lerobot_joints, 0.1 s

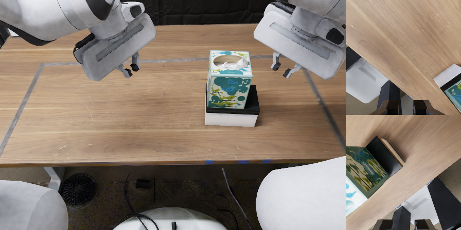R joints -6 -17 -5 -149 16 122 69, 381 -281 265, -11 28 -95, -70 -70 -13, 20. L joints -4 -9 -12 -144 -27 129 1, 407 83 256, -13 -29 -95, 72 -68 11, 13. Camera -127 -16 695, 66 0 -76, -2 -100 -2
{"right_j1.pos": -5.6, "right_j2.pos": -17.0, "right_j3.pos": -4.9, "right_j4.pos": -149.0, "right_j5.pos": 15.7, "right_j6.pos": 121.9, "right_j7.pos": 69.2, "right_grip.pos": 25, "left_j1.pos": -4.2, "left_j2.pos": -9.4, "left_j3.pos": -12.2, "left_j4.pos": -143.8, "left_j5.pos": -26.6, "left_j6.pos": 129.2, "left_j7.pos": 1.1, "left_grip.pos": 17}

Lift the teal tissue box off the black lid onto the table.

{"right_j1.pos": -6.7, "right_j2.pos": -6.1, "right_j3.pos": -6.5, "right_j4.pos": -143.7, "right_j5.pos": 26.4, "right_j6.pos": 124.8, "right_j7.pos": 80.3, "right_grip.pos": 20, "left_j1.pos": -6.5, "left_j2.pos": 3.3, "left_j3.pos": -14.7, "left_j4.pos": -135.6, "left_j5.pos": -34.9, "left_j6.pos": 134.7, "left_j7.pos": -12.4, "left_grip.pos": 16}
